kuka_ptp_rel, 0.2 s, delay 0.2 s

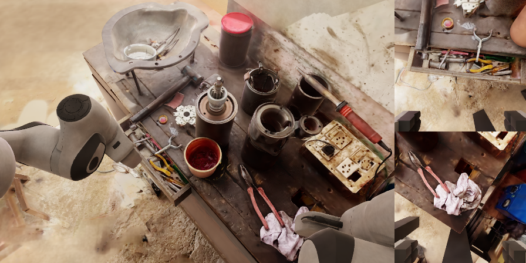R joints 0 -39 1 -160 -1 121 44, 324 -304 301, -1 -2 -100, 4 -100 2, 78. L joints 12 -5 -15 -156 -3 160 69, 431 286 173, 16 0 -99, -41 -91 -6, 78. Camera 177 -44 912, 44 14 -88, 30 -95 0

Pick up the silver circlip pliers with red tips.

L: PTP_REL {A1 5.81, A2 8.35, A3 -5.28, A4 1.21, A5 3.36, A6 8.86, A7 2.00}
